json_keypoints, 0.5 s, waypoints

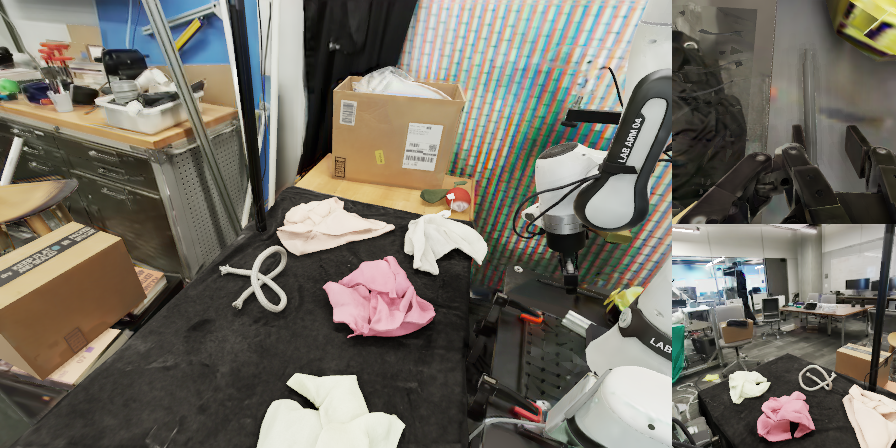R 77 -241 -2, -40 -5 -92, -12 99 0, 31. Camera 292 545 540, 40 -72 -56, -86 -51 4
{"arm": {"points": [124.5, -235.5, 107.8, 79.8, -266.8, -2.2, 73.5, -215.8, -2.1]}}

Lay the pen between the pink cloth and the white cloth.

{"arm": {"points": [120.3, -242.0, 96.1, 75.0, -273.8, -13.5, 68.8, -222.4, -13.6]}}
